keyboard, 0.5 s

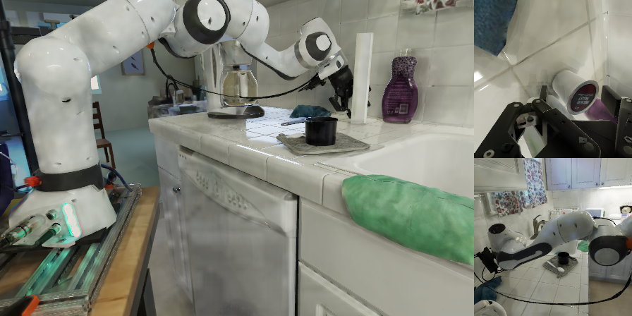R 424 151 1018, 51 86 -6, 85 -49 21, 67. Camera 185, -1 29 96, 100 5 0

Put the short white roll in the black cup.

> a1 f1 x1
